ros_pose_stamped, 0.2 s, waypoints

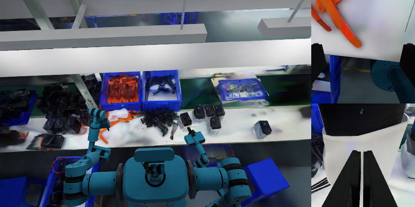R 473 -288 139, 94 25 -22, 26 -97 0, 2. L 477 419 170, 1 0 -100, 12 -99 0, 72. Camera -167 -8 1470, 56 -1 -83, -4 -100 -2
right_pose: {position: {x: 0.4729, y: -0.2884, z: 0.1393}, orientation: {x: -0.775, y: -0.102, z: -0.618, w: 0.080}}
right_gripper: {position: 0.0021}
left_pose: {position: {x: 0.4773, y: 0.4187, z: 0.1698}, orientation: {x: 0.998, y: 0.061, z: 0.005, w: 0.001}}
left_gripper: {position: 0.0720}

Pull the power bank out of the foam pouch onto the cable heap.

right_pose: {position: {x: 0.4691, y: -0.2756, z: 0.1418}, orientation: {x: -0.773, y: -0.115, z: -0.617, w: 0.091}}
right_gripper: {position: 0.0000}
left_pose: {position: {x: 0.4795, y: 0.4177, z: 0.1708}, orientation: {x: 0.997, y: 0.074, z: 0.004, w: 0.001}}
